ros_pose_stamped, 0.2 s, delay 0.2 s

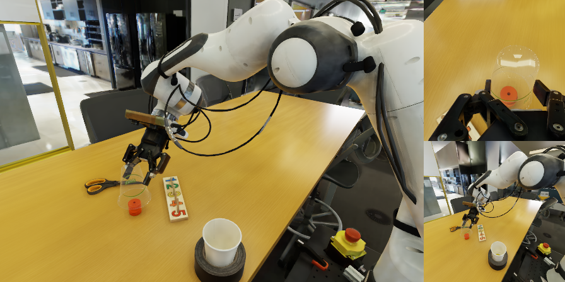R 624 197 116, -25 72 -65, 95 32 -2, 69. Camera 112 459 516, 59 -68 -44, -74 -67 5
pose: {position: {x: 0.6237, y: 0.1970, z: 0.1158}, orientation: {x: -0.535, y: -0.734, z: -0.236, w: 0.346}}
gripper: {position: 0.0688}

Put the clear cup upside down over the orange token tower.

pose: {position: {x: 0.6291, y: 0.1975, z: 0.0715}, orientation: {x: -0.531, y: -0.739, z: -0.240, w: 0.338}}
gripper: {position: 0.0682}
